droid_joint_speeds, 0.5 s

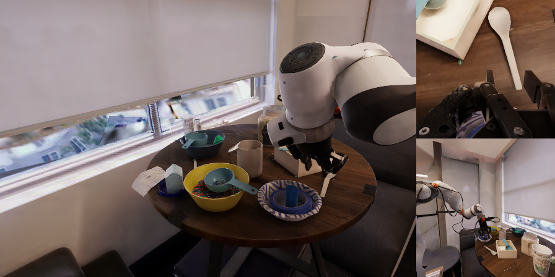R joints 8 -4 15 -125 -31 109 -50, 482 74 77, 5 -51 -86, -100 4 -8, 40. Camera 292 620 400, 69 -62 -38, -69 -72 -8

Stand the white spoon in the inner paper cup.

[-0.03, 0.04, -0.02, -0.21, -0.20, 0.24, -0.05, 0.54]
